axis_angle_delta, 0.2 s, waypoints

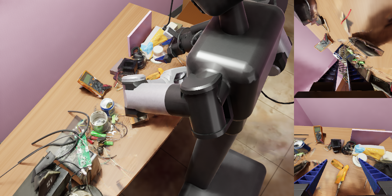R 338 -225 179, 80 11 -58, 14 -99 0, 103. L 330 47 113, 68 20 -70, -69 47 -54, 28. Camera -73 654 1218, 27 -49 -83, -88 -48 0

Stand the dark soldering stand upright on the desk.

left position: 0.2 -1.6 -1.0; rotation: 0.08 -0.72 -0.69 10.4; gripper: 1.8
